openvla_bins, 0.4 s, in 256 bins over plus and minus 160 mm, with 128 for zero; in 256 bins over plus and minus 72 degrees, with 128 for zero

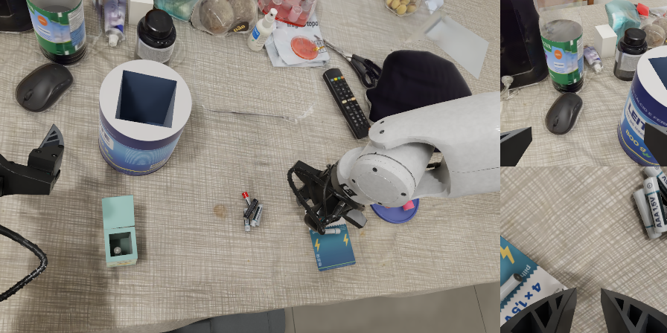R 106 68 731, -32 32 89, -75 -66 -3, 18. L -274 -49 461, -6 -55 83, 93 26 24, 90. Camera 704, 32 -31 -89

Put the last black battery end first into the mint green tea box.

67 129 107 130 126 122 49 128 128 128 128 128 128 255
